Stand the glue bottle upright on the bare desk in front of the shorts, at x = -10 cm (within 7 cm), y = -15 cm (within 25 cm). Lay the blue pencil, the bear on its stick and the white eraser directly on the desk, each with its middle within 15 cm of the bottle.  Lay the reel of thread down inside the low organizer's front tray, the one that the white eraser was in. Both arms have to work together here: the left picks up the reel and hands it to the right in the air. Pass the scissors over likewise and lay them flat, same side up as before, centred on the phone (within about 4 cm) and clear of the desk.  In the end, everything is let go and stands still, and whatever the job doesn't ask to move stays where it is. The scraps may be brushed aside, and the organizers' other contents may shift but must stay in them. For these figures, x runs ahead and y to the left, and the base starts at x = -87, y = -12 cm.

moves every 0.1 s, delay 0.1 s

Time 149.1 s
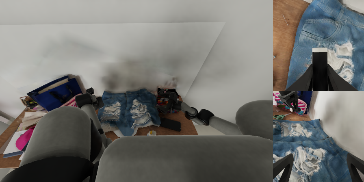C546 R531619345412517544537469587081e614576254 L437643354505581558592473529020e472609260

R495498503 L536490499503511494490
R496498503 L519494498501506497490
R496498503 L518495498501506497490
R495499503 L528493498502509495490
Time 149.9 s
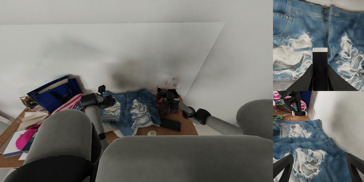C546 R529619347412517544538469587081e612578255 L460637355531574560591458505020e471610255

R493499503 L533491498502510495490
R493499503 L531492499502510496490
R493499503 L532491500503510495490
R493498504 L532490499503510494490
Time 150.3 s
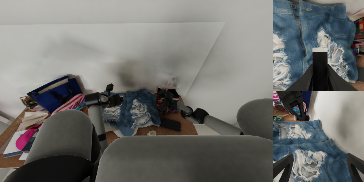C546 R526619348412517544538469587081e611580255 L477633355548567556585449488020e469610254

R492499504 L534489500504511494490
R492498504 L534490500504511494490e489497501
R492498504 L534490500503510494490
R493498504 L530493500502509496490
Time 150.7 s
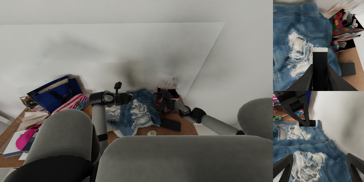C546 R524620349412517544538469587081e609581256 L493628355564558551576441472020e467610254

R493499503 L529493500503509496490
R495499502 L518496500502506497490
R495498502 L514497500501505498490
R496498503 L515497500501505498490e488496505
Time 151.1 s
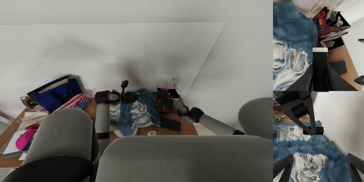C546 R522620350412517544538469587081e608583257 L502626355571553546570438463020e466609256

R496498503 L517495500501506497490e487496505
R496499502 L508499500501503500490
R496499501 L507500500501502500490
R497498501 L507499499500503499490
